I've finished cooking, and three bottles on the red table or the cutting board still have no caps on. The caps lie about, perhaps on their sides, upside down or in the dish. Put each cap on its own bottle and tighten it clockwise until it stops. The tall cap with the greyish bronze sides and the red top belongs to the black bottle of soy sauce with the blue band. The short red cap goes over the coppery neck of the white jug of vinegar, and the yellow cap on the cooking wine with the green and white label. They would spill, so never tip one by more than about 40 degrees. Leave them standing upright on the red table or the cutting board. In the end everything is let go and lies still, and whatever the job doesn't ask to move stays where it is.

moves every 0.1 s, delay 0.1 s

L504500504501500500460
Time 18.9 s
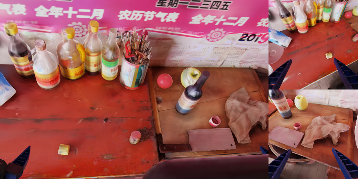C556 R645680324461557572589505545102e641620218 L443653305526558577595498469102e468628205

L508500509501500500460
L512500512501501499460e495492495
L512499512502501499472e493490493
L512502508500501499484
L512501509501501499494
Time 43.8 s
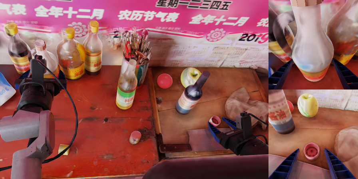C556 R608700351470550581594501534063e629636232 L447683382493541591600500508095e466641255

R499504502 L500501508
R499503502 L500501508
R500503502 L500500507
R500503502 L501500506
R500502501500500500460 L500500504501500500460
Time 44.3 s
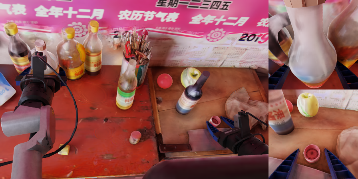C556 R608701353470550581594500535063e631636234 L447683385493541591600500508095e466641258

R500501500500500500460 L501499502501500500460
R500501500500500500460 L500500500500500500460
R500501500500500499464 L500500500500500500460
R500501499500499499464 L500500500500500500460
R500501499499500500464e505498501
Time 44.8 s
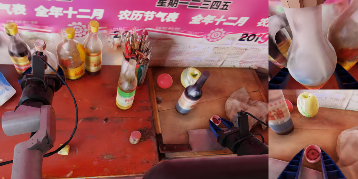C556 R607701353470550581594500535037e631636234 L447683386493541591600500508083e466641258

R501495499 L500495497
R500490499 L501490493
R501486500 L499486491
R501489501 L497485496
R501494501 L497488501
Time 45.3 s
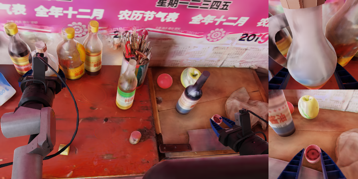C556 R608697353470550581594500535037e631636233 L448682382494542590600500507083e466641255

L497492502
L497492502
L497492502
L498492503
L498494502
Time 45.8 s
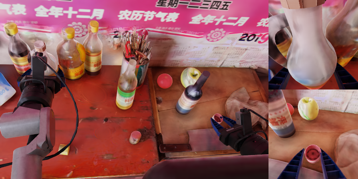C556 R608697353470550581594500535037e630636233 L448681382493542591600500508083e466641255

L499496502
L500497501
L500498501
hold
hold
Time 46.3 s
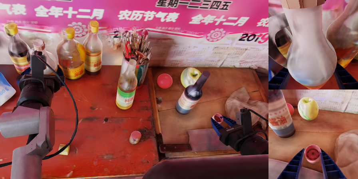C556 R608697353470550581594500535037e630636233 L447679382493541591600500508083e466641255

hold
Le500500500
L502499500e500500500
L504498500501502500490e500500499
L508497500502503500490e500500498
L507497499502503500490e499500497
L510497499502504500490e499500496
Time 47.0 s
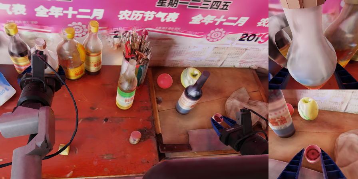C556 R608697353470550581594500535037e630636233 L449678383496538592600500505083e466641254

L512494499503504500490e499500496
L513493498503505500490e498500495
L515493498503506500490e498500495
L514491498504505501490e498500494
L516488498506505500490e498500494
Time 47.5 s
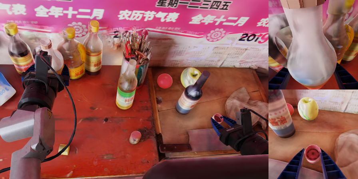C556 R608697353470550581594500535037e630636233 L454673383502532595600501497082e466641252

L518487498506506500490e498500494
L518488497506506500490e498500494
L517486497506505499490e498500493
L516486496506504499490e498500493
L513485495507504500490e498499492
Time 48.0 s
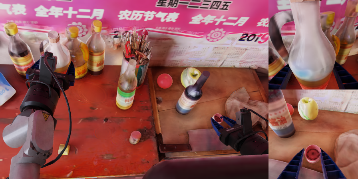C556 R608697353470550581594500535037e630636233 L461665382510520597599503490082e465641249

L511486494506503500490e498499492
L509486494506502500490e498499491
L508487493506501501490e498499491
L505489492505500500490e498499491
L504492492504500500490e497499491
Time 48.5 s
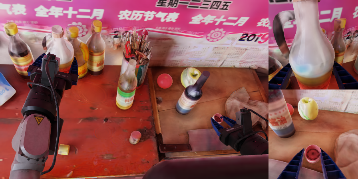C556 R608697353470550581594500535037e630636233 L463656379511508599599506489082e464641245

L502494492503499500490e497498491
L501495491502499500490e497498490
L501497490502499500490e498498490
L500500490501498500490e498498490
L500504490499498500490e497498490
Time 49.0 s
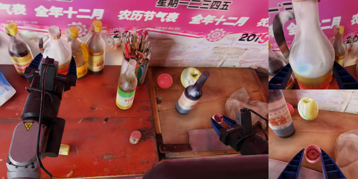C556 R608697353470550581594500535037e630636233 L461653376506503600600507494082e463640240

L501506490498498500490e497497491
L501508490497498500490e497498491
L503510490496499501490e497497491
L504512489496500501490e498498491
L506515488495500499490e501499490
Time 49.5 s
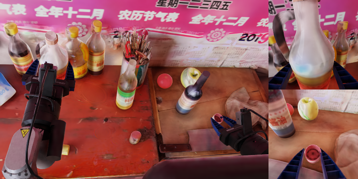C556 R608697353470550581594500535037e630636233 L460656371500507600600509499082e462639236

L507517488494501500490e501499490
L510518488493502500490e500498491
L511518487493502499490e500498491
L514517487493503499490e500498491
L516517486493504499490e499497491
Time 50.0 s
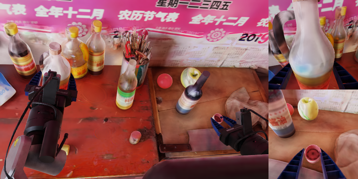C556 R608697353470550581594500535037e630636233 L462665365501520598600509498082e461638232

L518516486494505499490e499497492
L518516486494505499490e499497492
L519515486494506499490e499497492
L521514486494507499490e499497493
L521512485495506498490e499497493
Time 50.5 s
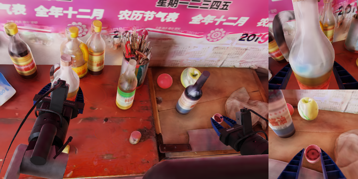C556 R608697353470550581594500535037e630636233 L470673359510532594599507488082e461636228

L521510486496506498490e499497493
L521509486496507499490e499497494
L520508487496506499490e499497494
L519506488497506498490e499498494
L519505488498506498490e499498495
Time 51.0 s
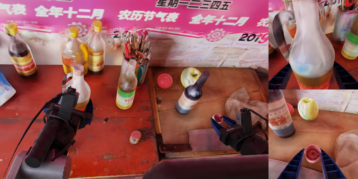C556 R608697353470550581594500535037e630636233 L480678353520539590597504476082e460635226

L516503489498505498490e499498495
L515503490499505498490e500498496
L513502492499504498490e500498496
L510502493e500499497
L508501495500502499490e500499497
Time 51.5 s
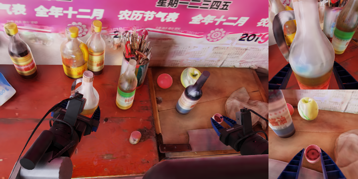C556 R608697353470550581594500535037e630636233 L486679349527541587595500470082e460635224

L506500497e500499498
L502501498e499499499
L501501498
L502501499
L502500499
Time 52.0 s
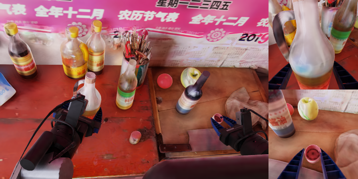C556 R608697353470550581594500535037e630636233 L487679348529541587595500468082e460634224

L502500499
hold
L501506499
L500512500
L500515500
L500509500499500501521
